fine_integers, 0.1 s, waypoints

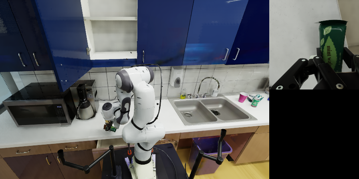R 345 232 267, 33 4 -94, -90 33 -30, 42. Camera -518 126 1120, 87 -12 -47, -14 -99 0
34548,23234,26738,-16551,23077,-2311,4235

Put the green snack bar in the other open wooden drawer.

29264,25466,25462,-19594,21494,-2918,267
